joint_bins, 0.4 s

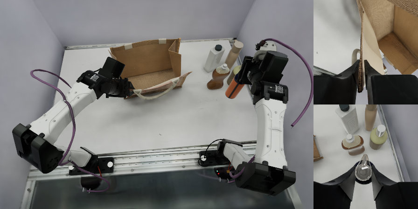R joints -18 56 63 -37 -4 -3, 292 -388 270, 84 -19 -51, -22 -98 0, 31. L joints -33 80 73 -55 -4 -112, 284 97 195, 43 -20 -88, 88 -13 46, 7. Camera -142 7 866, 46 -3 -89, -7 -100 -1

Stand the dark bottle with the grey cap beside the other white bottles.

129 120 62 184 129 128 0 128 128 128 128 128 128 0
